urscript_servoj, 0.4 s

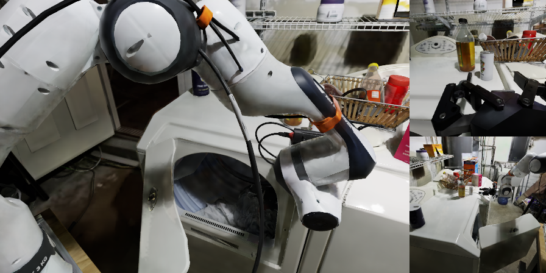R joints -27 49 -10 -97 124 104 33, 739 -281 48, 94 35 -1, 35 -94 -1, 89. Camera 38 -449 452, 63 57 -52, 65 -76 -3
servoj([-0.4659, 0.8598, -0.1771, -1.6895, 2.1633, 1.8201, 0.5813])
rq_move(2)

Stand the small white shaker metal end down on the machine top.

servoj([-0.4306, 0.9056, -0.1675, -1.6056, 2.1971, 1.8663, 0.5990])
rq_move(41)
